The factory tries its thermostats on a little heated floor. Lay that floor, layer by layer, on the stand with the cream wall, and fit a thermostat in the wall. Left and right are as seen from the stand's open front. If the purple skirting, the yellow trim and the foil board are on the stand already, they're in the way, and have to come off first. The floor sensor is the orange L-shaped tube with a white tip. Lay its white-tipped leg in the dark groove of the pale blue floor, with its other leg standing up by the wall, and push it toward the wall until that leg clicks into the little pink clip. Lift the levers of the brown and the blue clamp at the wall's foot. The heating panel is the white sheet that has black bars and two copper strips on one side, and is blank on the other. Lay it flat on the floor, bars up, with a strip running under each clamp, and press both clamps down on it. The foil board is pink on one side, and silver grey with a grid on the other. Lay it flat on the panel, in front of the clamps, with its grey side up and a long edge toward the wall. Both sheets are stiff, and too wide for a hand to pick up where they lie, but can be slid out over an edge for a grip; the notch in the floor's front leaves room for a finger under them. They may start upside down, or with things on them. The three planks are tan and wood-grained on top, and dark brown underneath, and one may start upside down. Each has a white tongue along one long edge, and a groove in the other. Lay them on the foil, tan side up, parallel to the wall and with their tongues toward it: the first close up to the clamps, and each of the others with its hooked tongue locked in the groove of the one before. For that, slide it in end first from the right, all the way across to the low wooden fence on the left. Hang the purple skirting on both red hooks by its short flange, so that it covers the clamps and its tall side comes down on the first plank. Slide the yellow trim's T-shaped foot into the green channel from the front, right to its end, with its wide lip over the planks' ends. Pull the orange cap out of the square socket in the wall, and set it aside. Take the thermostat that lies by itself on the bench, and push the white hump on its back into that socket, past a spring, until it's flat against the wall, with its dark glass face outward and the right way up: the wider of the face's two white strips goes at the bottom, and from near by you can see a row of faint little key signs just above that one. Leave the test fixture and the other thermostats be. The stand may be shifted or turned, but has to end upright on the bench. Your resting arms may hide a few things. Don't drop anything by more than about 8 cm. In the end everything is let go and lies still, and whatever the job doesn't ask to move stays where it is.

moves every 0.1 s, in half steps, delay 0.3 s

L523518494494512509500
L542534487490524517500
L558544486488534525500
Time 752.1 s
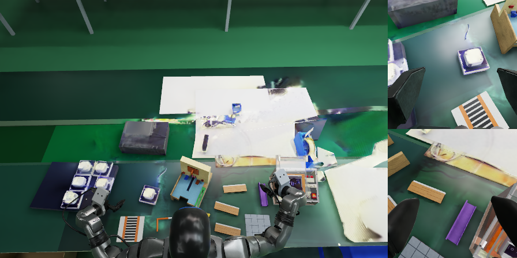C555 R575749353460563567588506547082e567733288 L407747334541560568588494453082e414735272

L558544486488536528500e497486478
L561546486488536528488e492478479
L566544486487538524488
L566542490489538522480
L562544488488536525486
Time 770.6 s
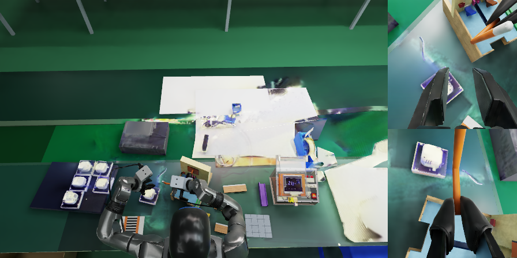C555 R467760352433569528512473596007e530739318 L444751349553578533561492421026e413721295

R526510513514482461493
R528510515514482461493
R529510517514482461493
R528510519515482462493
R528510522515482462493
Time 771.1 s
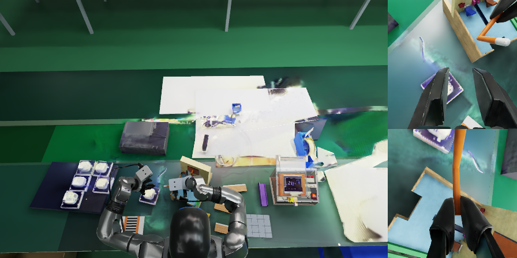C555 R472762353451583526486463592007e531728323 L444751349553578533561492421026e413721295

R528508522517482461493
R526508523517482461493
R525508522517482461493
R523506523516482464493
R523504523518482463493
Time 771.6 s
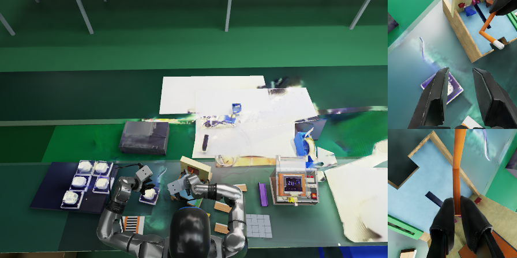C555 R477764356473592529459462583007e528720326 L444751349553578533561492421026e413721295

R522504524518482463493
R523504526518482463493
R524504527518482463493
R523504526518482463493
R524502527518482463493
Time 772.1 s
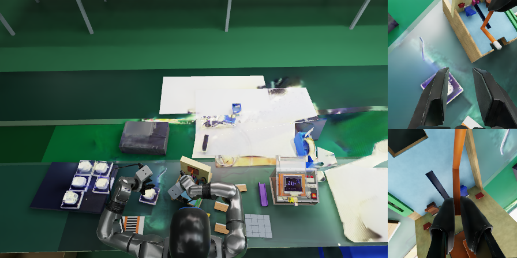C555 R481766358494593536434469569007e524715327 L444751349553578533561492421026e413721295

R522500528518482463493
R516496523514490475493
R515496521514492478493
R516496523514490478493
R513496522514490478493
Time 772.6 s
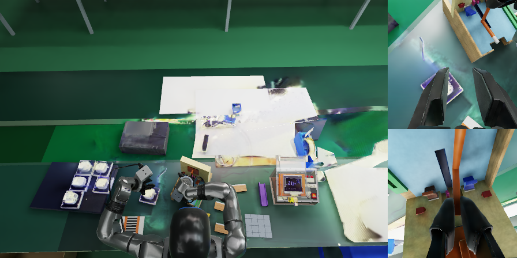C555 R485769361512588546417484553007e519713326 L444751349553578533561492421026e413721295

R514494524516490477493
R518498522516488474493
R520498522513490474493
R519500516509496484493
R513498515505502494493
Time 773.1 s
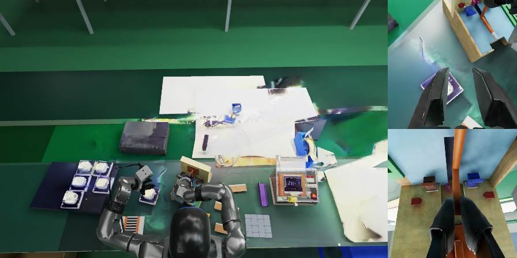C555 R486769363521581555410494542007e516712326 L444751349553578533561492421026e413721295

R511496512503504498493
R511496512
R510496510
R510496510503506500493
R509496509
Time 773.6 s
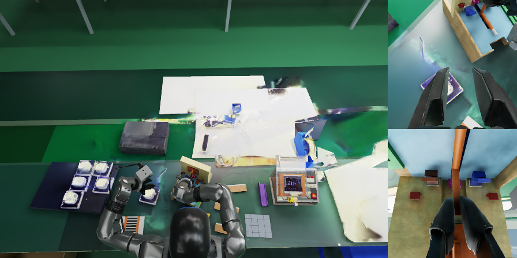C555 R487770364524577559407501537007e514712326 L444751349553578533561492421026e413721295

R506498505
R502498503
hold
hold
hold
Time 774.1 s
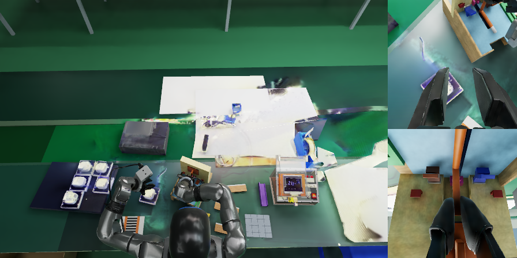C555 R489769365526577559408501539007e514713326 L444751349553578533561492421026e413721295

hold
R499500506502498499493
R500500514505498497493
R501500519507498495493
R501500522507496495493
R500500514505496497493
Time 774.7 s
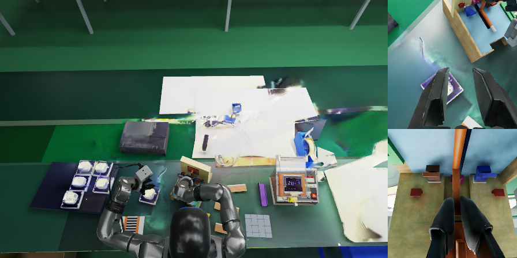C555 R489769366527576559408501540007e514713326 L444751349553578533561492421026e413721295

R497502507
R497508502500498500493
R500512503
R500514503497498500493
R498516501496496501493
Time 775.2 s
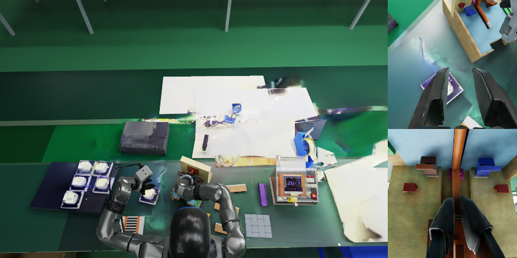C555 R490769369528574561408502540007e514713325 L444751349553578533561492421026e413721295

R497514500
R498512497
R497510495
R497508495
R497508495497498500514
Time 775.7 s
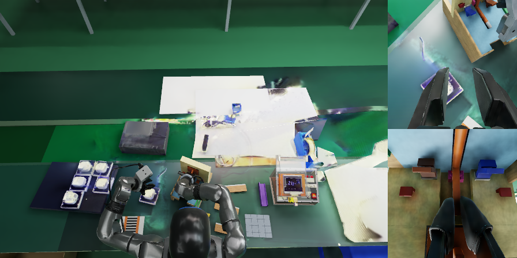C555 R490770370528574561408502540007e514715325 L444751349553578533561492421026e413721295

R497508495497498500509
R498504497499498498506
hold
hold
R498496501
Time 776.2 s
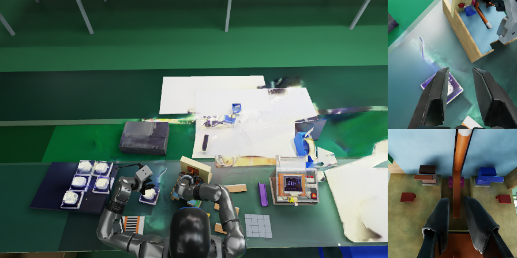C555 R490772369528575560408503539017e514715325 L444751349553578533561492421026e413721295

R494496492
R491496484
R490496482
R491496484
R492496486
R492496486
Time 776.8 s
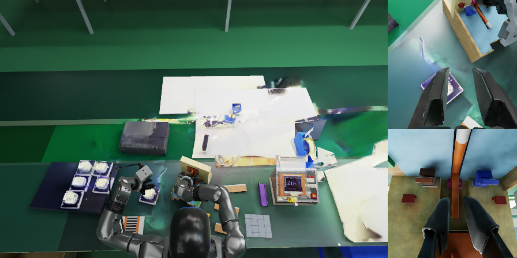C555 R489772367527575560408502539016e513715325 L444751349553578533561492421026e413721295

R492496486
R493496490
R497496495
R499496498
R498496501
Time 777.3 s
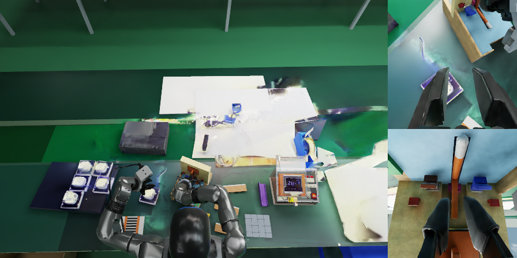C555 R487772364528575560408503539016e512715325 L444751349553578533561492421026e413721295

R500496503
R500494503
R498496501
hold
hold
